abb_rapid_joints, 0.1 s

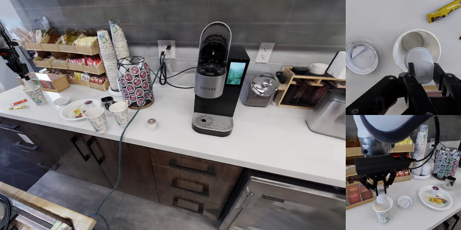R joints 27 46 25 -68 -20 110 52, 550 511 179, -1 0 -100, 1 100 0, 30. Camera 57 -590 495, 75 26 -61, 31 -95 -3
MoveAbsJ [26.5,45.5,25.1,-68.4,-19.6,110.0,51.7], vmax, fine, tool0;
g_MoveTo 30.5;

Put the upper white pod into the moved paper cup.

MoveAbsJ [26.2,45.3,25.1,-70.8,-19.8,112.2,51.9], vmax, fine, tool0;
g_MoveTo 0.3;
